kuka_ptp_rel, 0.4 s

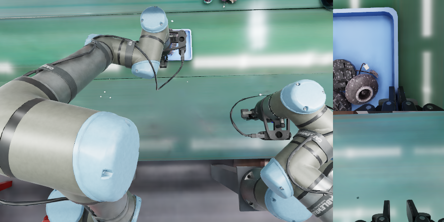R joints -50 -57 -148 -65 89 -140, 260 -283 105, -1 0 -100, 0 100 0, 25. L joints -104 -117 -109 -40 86 76, 529 28 23, 5 -10 -99, -100 1 -5, 6. Camera 143 16 862, 19 1 -98, -2 -100 -2

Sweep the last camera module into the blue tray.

R: GRIP(24.3)
L: PTP_REL {A1 0.00, A2 0.23, A3 0.02, A4 -0.20, A5 0.01, A6 -0.01}
L: GRIP(18.8)
